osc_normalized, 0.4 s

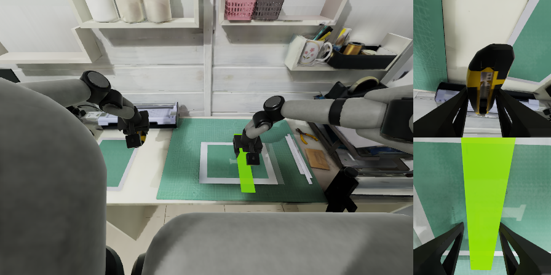R 474 -98 16, 0 1 -100, 0 100 1, 56. L 513 323 110, 26 6 -96, -25 97 0, 41. Base. Camera 63 61 547, 70 0 -72, 0 -100 0

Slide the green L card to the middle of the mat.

[0.009, -0.048, 0.022, -0.013, -0.005, -0.016, -0.26, 0.000, 0.000, 0.000, 0.000, 0.000, 0.000, 1.00, 0.000, 0.000, 0.000]
